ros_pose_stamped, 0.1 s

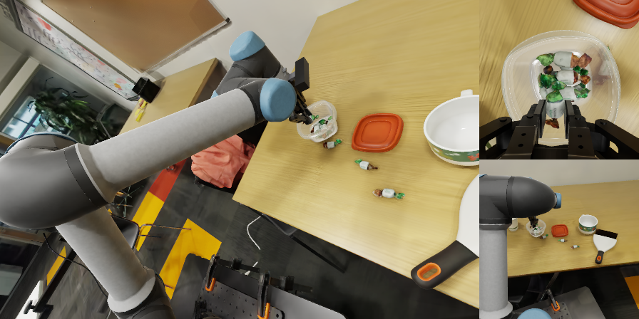R 667 -163 86, 0 0 -100, -98 -20 0, 18. Camera 241 -516 585, 36 71 -60, 27 -70 -67
pose: {position: {x: 0.6669, y: -0.1631, z: 0.0858}, orientation: {x: 0.775, y: -0.632, z: -0.002, w: 0.001}}
gripper: {position: 0.0183}

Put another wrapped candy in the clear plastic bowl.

pose: {position: {x: 0.6684, y: -0.1651, z: 0.0733}, orientation: {x: 0.775, y: -0.633, z: -0.001, w: 0.001}}
gripper: {position: 0.0001}
